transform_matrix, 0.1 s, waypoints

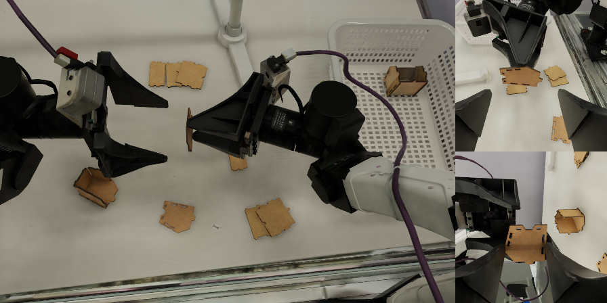R 277 -7 169, 35 93 -12, 5 -15 -99, 51. L 266 52 186, 3 -100 -1, -100 -3 3, 82. Camera 21 5 719, 37 -9 -93, -2 -100 9
right matrix: 0.935 0.049 0.352 0.277 -0.342 -0.151 0.927 -0.007 0.099 -0.987 -0.125 0.169; gripper: 0.051
left matrix: 0.031 -0.999 0.029 0.266 -0.011 -0.030 -1.000 0.052 0.999 0.031 -0.012 0.186; gripper: 0.082

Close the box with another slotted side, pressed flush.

right matrix: 0.953 0.018 0.302 0.272 -0.302 -0.007 0.953 -0.011 0.019 -1.000 -0.001 0.192; gripper: 0.040
left matrix: -0.001 -1.000 0.013 0.267 -0.003 -0.013 -1.000 0.048 1.000 -0.001 -0.003 0.192; gripper: 0.081
